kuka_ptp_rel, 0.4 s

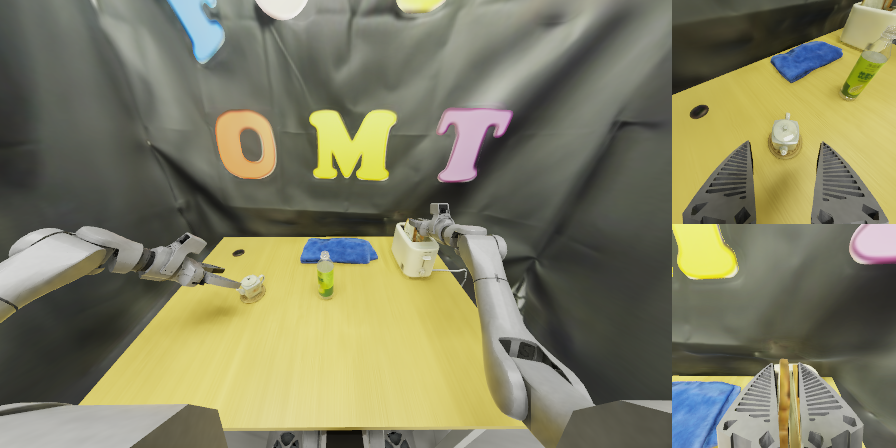R joints -53 -10 11 -98 0 -46 18, 639 -341 223, 94 5 -34, 6 -100 -1, 35. L joints 86 66 -21 -104 -31 46 -52, 372 398 142, 50 -40 -77, -62 -79 0, 103. Base. Camera -118 26 648, 86 -1 -50, -1 -100 1

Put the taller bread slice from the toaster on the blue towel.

R: PTP_REL {A1 0.57, A2 0.10, A3 -0.26, A4 2.34, A5 -0.10, A6 1.80, A7 -0.22}
R: GRIP(36.1)
L: GRIP(104.7)
